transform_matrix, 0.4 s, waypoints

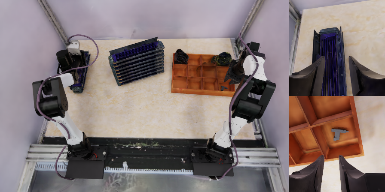R 372 -423 99, 34 2 -94, -38 -91 -16, 26. L 518 396 132, 95 1 -30, -3 -99 -12, 41. Camera -184 -40 956, 48 6 -88, 3 -100 -6
right matrix: 0.858 -0.382 0.344 0.372 -0.412 -0.911 0.016 -0.423 0.307 -0.156 -0.939 0.099; gripper: 0.026
left matrix: 0.299 -0.030 0.954 0.518 -0.126 -0.992 0.008 0.396 0.946 -0.123 -0.300 0.132; gripper: 0.041

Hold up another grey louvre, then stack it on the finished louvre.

right matrix: 0.855 -0.383 0.350 0.377 -0.414 -0.910 0.013 -0.421 0.313 -0.156 -0.937 0.083
left matrix: 0.321 0.012 0.947 0.513 -0.146 -0.987 0.062 0.407 0.936 -0.158 -0.315 0.116
